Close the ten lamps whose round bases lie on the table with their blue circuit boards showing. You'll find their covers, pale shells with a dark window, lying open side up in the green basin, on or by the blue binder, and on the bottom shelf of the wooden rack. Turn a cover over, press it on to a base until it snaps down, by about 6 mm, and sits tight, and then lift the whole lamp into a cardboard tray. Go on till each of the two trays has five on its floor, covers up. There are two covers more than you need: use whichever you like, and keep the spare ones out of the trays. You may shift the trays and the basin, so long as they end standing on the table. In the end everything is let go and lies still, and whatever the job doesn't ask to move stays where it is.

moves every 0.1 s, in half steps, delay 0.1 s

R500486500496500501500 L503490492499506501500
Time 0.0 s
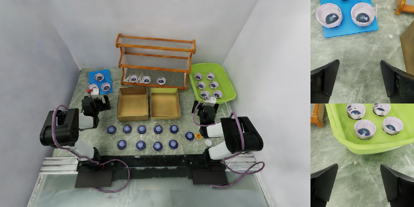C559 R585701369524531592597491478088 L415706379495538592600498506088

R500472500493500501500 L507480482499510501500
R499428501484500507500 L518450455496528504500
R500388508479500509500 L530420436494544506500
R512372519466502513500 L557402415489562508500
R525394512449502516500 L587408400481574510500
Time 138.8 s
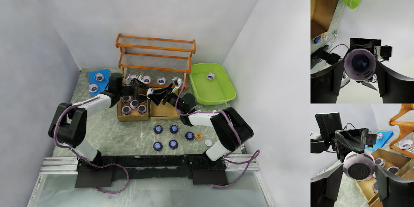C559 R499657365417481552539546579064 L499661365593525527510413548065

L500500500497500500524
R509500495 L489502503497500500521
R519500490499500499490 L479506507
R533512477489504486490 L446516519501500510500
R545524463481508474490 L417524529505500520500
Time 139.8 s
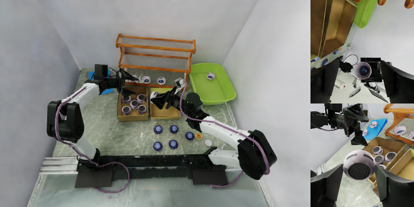C559 R503657354421511560557549566064 L472665380580546538532413538087

R553668416410536378490 L337608524511500587500
R567662408412536374490 L334604526514500587500
R577662404412538371490 L330598533514500587500
R587666406419536381490 L327594539517500587500
R595658411430534395490 L322588546517498587500
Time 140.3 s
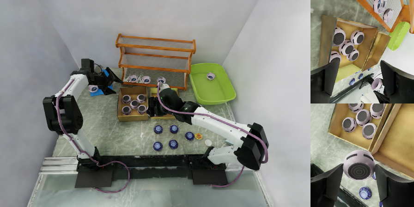C559 R501681341461579546590524535064 L439683390545575548571437532087

R596638430451528423490 L321584547518498588500
R582610449469520447490 L318578556519496587500
R556574469484514469490 L318570564525496587500
R544560477489508480490 L316564571528494587500
R539548480492504483490 L329556567527494583500
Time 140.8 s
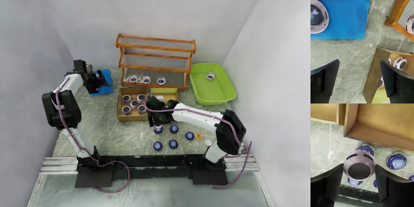C559 R508696336485592535597507524064 L412695398510582557590469529087

R533538482493504487490 L343554559523494575500
R529526486495502489490 L378548540516496560500
R529522486495502489490 L406536529512496547500
R531522484496502487490 L435522516508498531500
R533522482495502486490 L456512509507498521500
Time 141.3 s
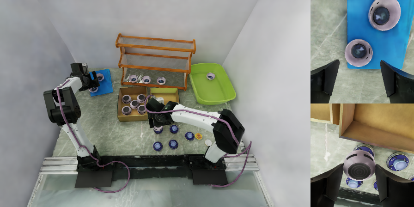C559 R508698336485592535597507523064 L392702407483574565596496529087

R533522482495502486490 L472512502504498513500
R530518485493502487490 L477516497501498510500
R524512488495500491490 L482520493498498507500
R519508490496500493490 L485522490497496506500
R511504495 L486524488
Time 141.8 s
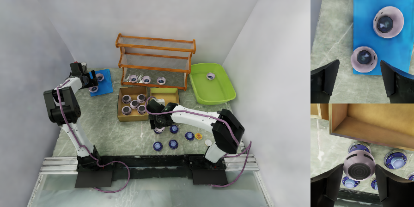C559 R512701334490594533597503522064 L389701409480572567596500528087

R504500499 L487522490
L490514493
R499496501 L494504500
R497496503
R497496503 L501496501
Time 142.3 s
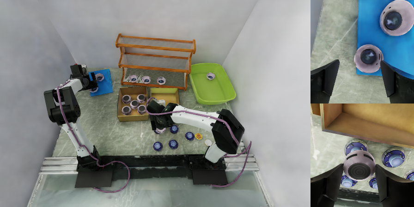C559 R513702333491594533597502522064 L388704407478572565595502530087

R497496503 L503496500
R497496503 L503498500
R497496503
R497496503 L503498500
R497496503
R497496503
R497496503
R497498503
R497498503
R496498501
R496498501
R496498501
R497498503
R497498503
R497498503
R497498500
R497498500
R494500503 L500490500
R491502505 L500482500
R483510511501498504490 L503460500
R474518514503498506490 L503438503
R474530514 L510422510
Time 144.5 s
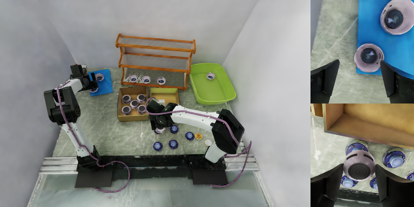C559 R511702334490594534597503522064 L388704406478575563595502530087

R476534512 L515410516507500502500
R484536507497498500490 L521428513508500500500
R492536500494498497490 L527450513507500502500
R497534497493498496490 L521474510
R500534494492498494490 L514488509
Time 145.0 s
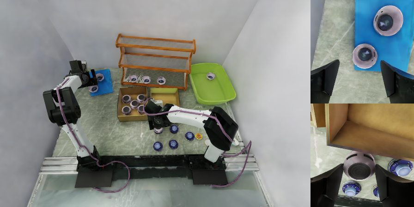C559 R509708336491594533597501522064 L391698408479574564596502528087

R503534492492498494490 L504490507506496500500
R504536490490498493490 L500492506506496500500
R510538485490498490490 L500492506506496500500
R517542481488498487490 L500492506506496500500
R520540478488498487490 L500488506506496500500
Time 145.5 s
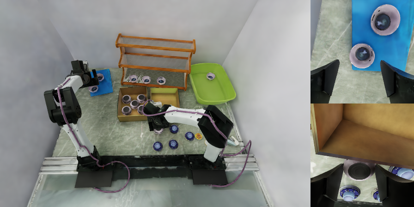C559 R509711335494595531597499522064 L392699408479574564596502528087

R526544475486498486490 L500488506506496500500
R527544474486498486490 L500488506506496500500
R527544474486498486490 L500488506
R527544474486498486490 L500488506
R527544474486498486490 L501490504
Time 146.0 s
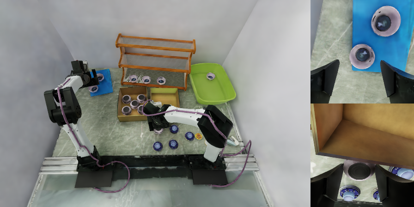C559 R509711335494595530597499522064 L391698409478573565595502530087

R527544474486498486490 L503490503
R527544474486498486490 L501492501
R527544474486498486490 L500492500
R527544474486498486490 L500494500
R527544474486498486490 L500496500
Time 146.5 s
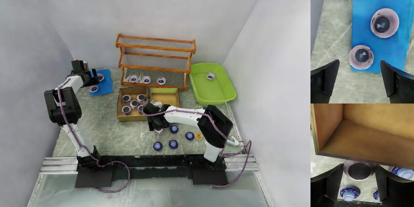C559 R509711335494595530597499522064 L392697409478572566595502530087

R527544474486498486490
R527544474486498486490
R527544474486498486490
R523536478488498487490 L500508500504500501500
R519528482490498490490 L501514501510500502500
R512498486497496497490 L503528503516500502500
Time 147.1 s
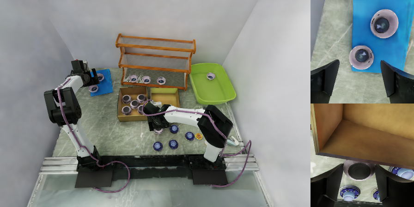C559 R509711335494595530597499522064 L392698408478571566595501530087

R504470490501496504490 L501532510524500502500
R501430496508480509490 L500532520524502502500
R497390503514464512490 L498526527524502502500
R497362514517436506490 L495514532520502500500
R495352524517414500490 L497518528514502500500
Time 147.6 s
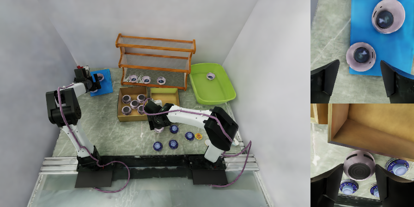C559 R508696337484592536592501538064 L392704409476563574595500531087

R498376538514396489490 L498528518507502499500
R512404547512384480490 L500540508
R517450564512378475490 L501546504
R514486578512372475490 L501548501493502496500
R505526584509376475490 L503546500493502496500
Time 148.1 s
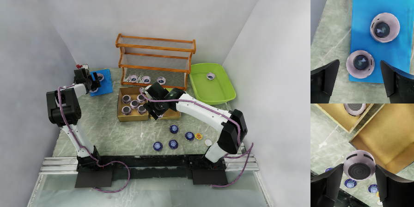C559 R507679352469589533553487584064 L391703411475560576595500531087

R501546585508382476490 L501542499493502496500
R494538566506400486490 L501540499493502496500
R489524549504418493490 L501540499493502496500
R487508524503442500490 L503536500493502496500
R484502510500458503490 L503522500
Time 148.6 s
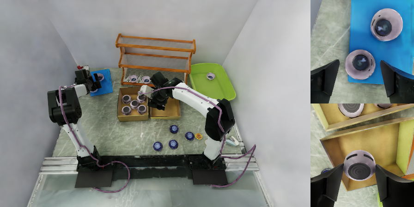C559 R508685365467592522508479598064 L392709410477563574595500530087

R487504498497474503490 L503504503
R490506496496482504490 L499492504
R493506496493488504490 L499490504
R494506494493492504490 L499490504
R494506494493494504490 L499490504
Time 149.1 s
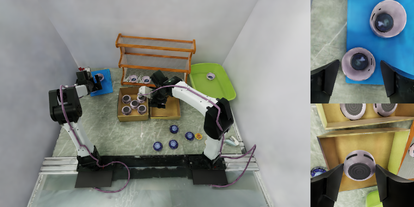C559 R507685365465592520500478598064 L392710410478563574596499529087

R496508493493496504490 L499490504
R496506493493496504490 L499490504
R496504496496498504490 L499490504
R497502497 L500492503
L499496501
